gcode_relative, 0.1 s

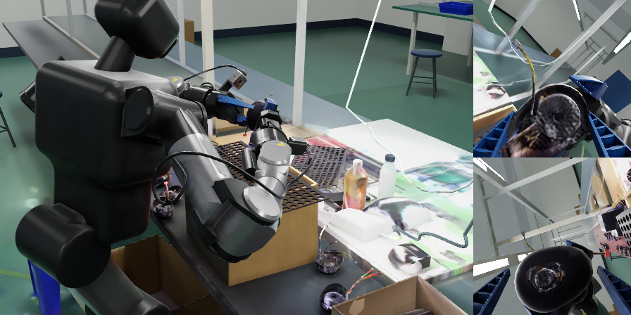R 370 -135 385, 69 72 10, -16 28 -95, 100. L 376 -117 389, 14 -99 1, -71 -10 70, 80. Camera -689 -1035 844, 68 63 -38, 68 -73 0

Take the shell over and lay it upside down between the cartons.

T1 G91 G1 X-0.4 Y-0.7 Z-0.3 A0.0 B0.0 C0.0 S100.7
T2 G91 G1 X0.0 Y0.0 Z0.0 A0.0 B0.0 C0.0 S39.9
